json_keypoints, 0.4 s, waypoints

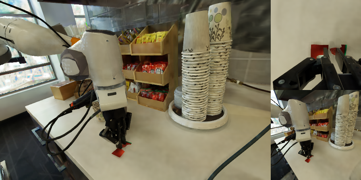R 400 -224 14, -3 0 -100, 98 19 -3, 19. Camera 202 -516 338, 66 64 -38, 66 -74 -12
{"arm": {"points": [403.5, -223.3, 133.6, 380.7, -227.6, 14.3, 419.2, -220.1, 13.1]}}

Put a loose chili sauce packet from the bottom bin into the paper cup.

{"arm": {"points": [405.1, -225.7, 130.7, 385.4, -228.5, 10.8, 423.7, -221.4, 10.7]}}
